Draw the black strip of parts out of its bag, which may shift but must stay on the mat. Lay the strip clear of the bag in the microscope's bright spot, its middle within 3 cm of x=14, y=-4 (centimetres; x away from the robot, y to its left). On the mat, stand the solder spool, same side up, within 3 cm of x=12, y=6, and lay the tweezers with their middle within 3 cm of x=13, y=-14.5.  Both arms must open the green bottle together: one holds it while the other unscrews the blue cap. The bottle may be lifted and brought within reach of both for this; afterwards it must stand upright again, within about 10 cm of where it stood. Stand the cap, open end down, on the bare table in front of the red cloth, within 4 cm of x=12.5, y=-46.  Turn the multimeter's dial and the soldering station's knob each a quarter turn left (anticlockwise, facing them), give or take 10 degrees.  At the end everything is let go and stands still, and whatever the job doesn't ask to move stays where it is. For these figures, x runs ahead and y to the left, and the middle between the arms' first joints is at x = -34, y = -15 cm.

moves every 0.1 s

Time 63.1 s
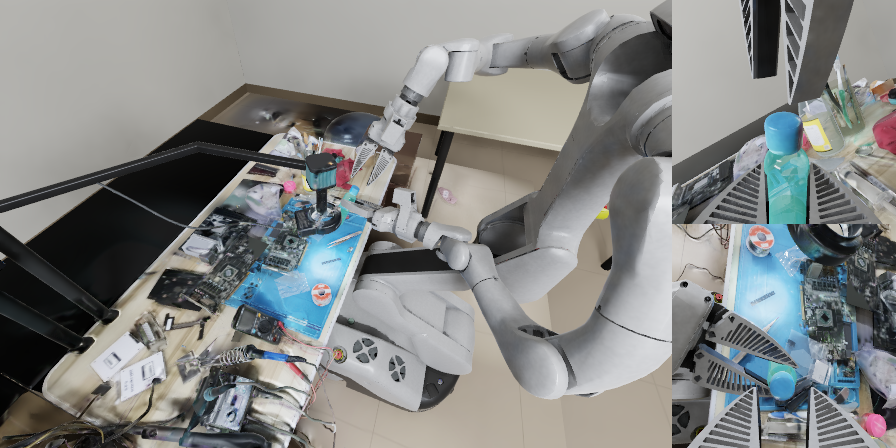C549 R519641418456588483412462529043e617587478 L509660416422515561561543567036e577620283

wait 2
R496507499
R494513498
R494513497
R495512496
R496509497
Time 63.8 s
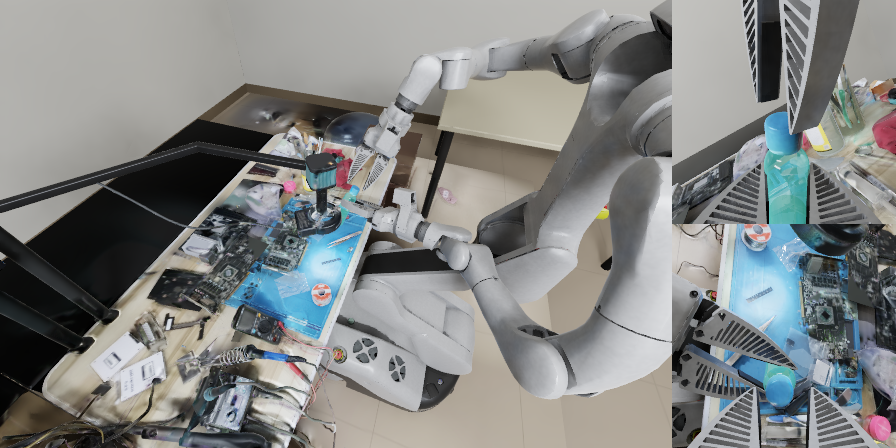C549 R516646418456588483413462530043e616589477 L509661416422515561561543567036e577620283

R497507497499499499500e498499500
R498507497e498498501
R496503499
R498503498
R498504497
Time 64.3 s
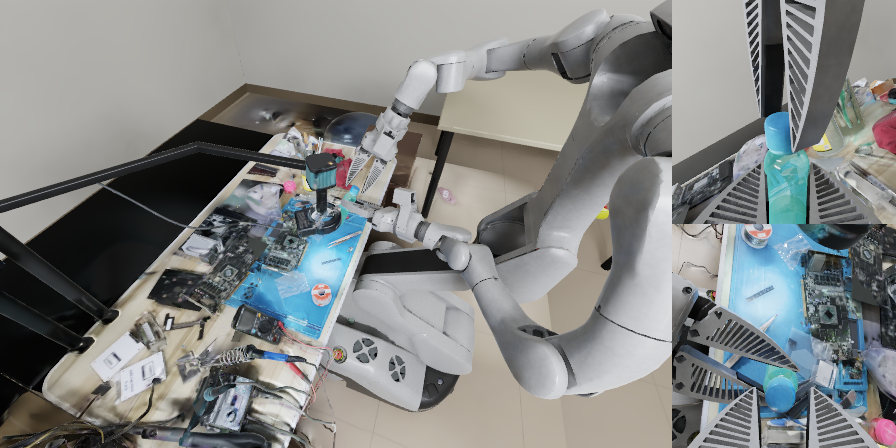C549 R515649418457589483412463530043e616589476 L509661416422515561561543567036e577620283

R498504497
R499503497
R499501498
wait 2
R500500498
R500500498
hold
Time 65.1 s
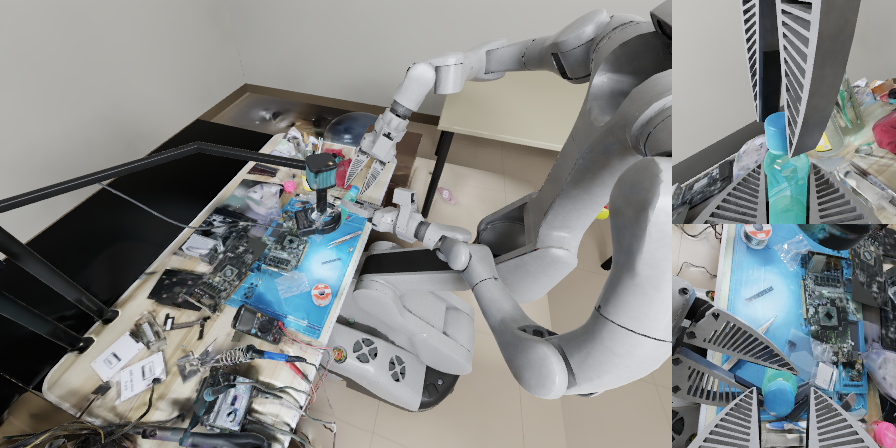C549 R514650417457588482412463529043e615590476 L509661416422515561561543567036e577620283

hold
hold
R501501500500500500493
R500501500500500500493
R500500500500500500486
R500499500500500500486
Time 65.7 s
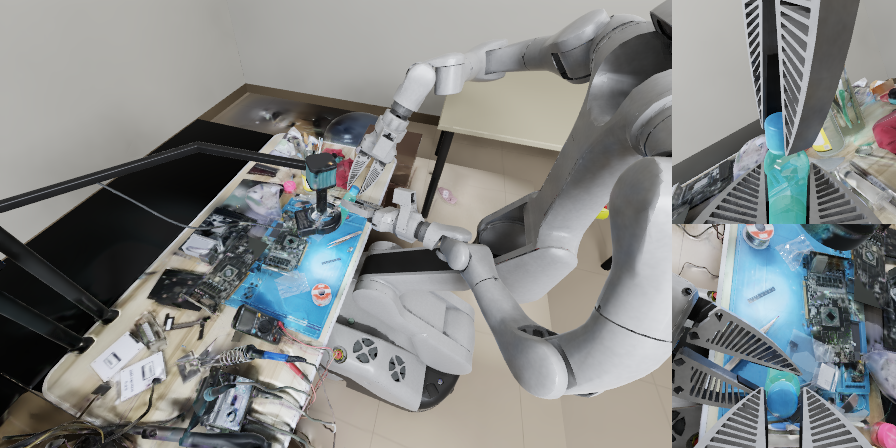C549 R515650417457589482412463529029e616590476 L509660416422515561561543567036e577620283

R499499500500500500486
R499499501500500500486
R499499501500500500493
R499499500500500500493
R499499500500500500493
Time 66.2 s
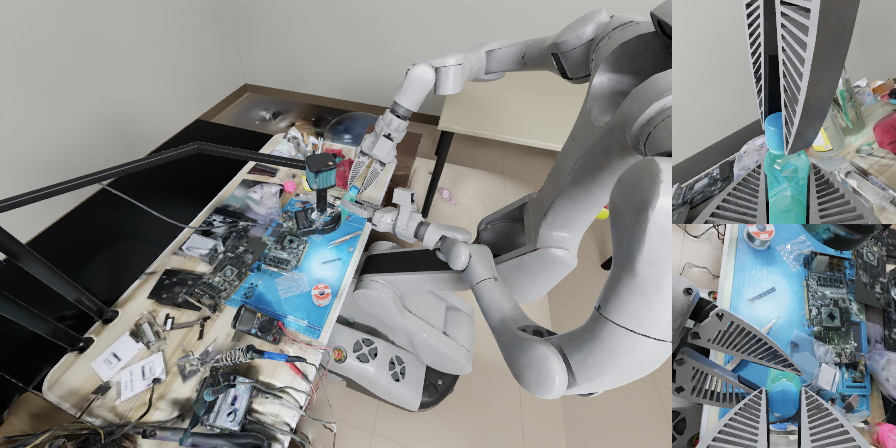C549 R515650417457589482412463529027e616589476 L509660416422515561561543567036e576620283

hold
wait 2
R500499500510481504490
R500499501520461508490
R500495502523453510490 L500498501
R500495502523452510490 L500498501
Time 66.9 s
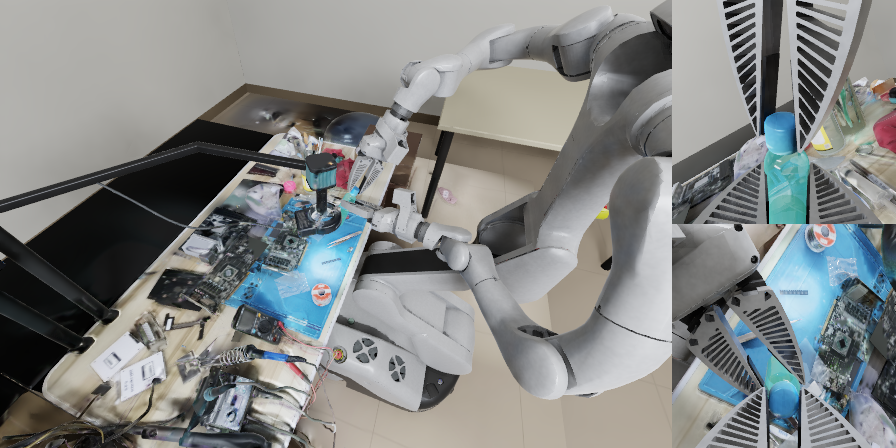C549 R515650416456588482416453472027e619582481 L509661416422516561561543567035e576620282

R501497502524451509490
R501497502525450509490
R501497501525449510490
R501498501525449510490
R501498501525449509490
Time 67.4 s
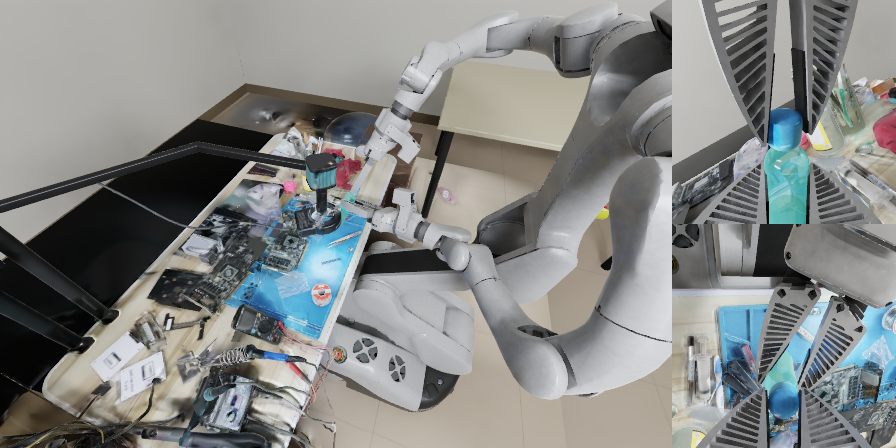C549 R515649417456588482482472406027e617575483 L509661416422516561561543566035e576620282

R501498501525451509490
R501498502524453509490e479499495
R501498501523453509490e480501494
R501501501523454508490
R502500501524454509490
